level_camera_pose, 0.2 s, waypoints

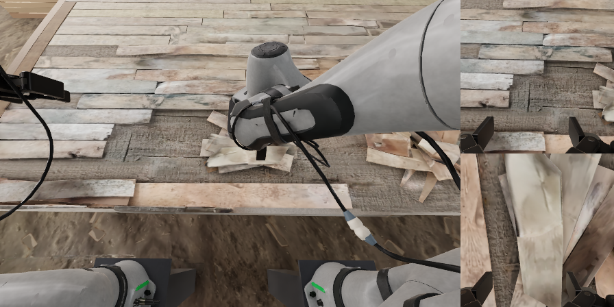R 99 610 336, 6 100 -6, 5 6 100, 90. L -359 315 283, 1 87 49, 100 -2 1, 90. Camera 706, 0 89 46, 100 0 0
R525653334506600494505506600090 L410579321501587549600498501090

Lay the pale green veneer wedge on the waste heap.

R525659336507600495502505600090
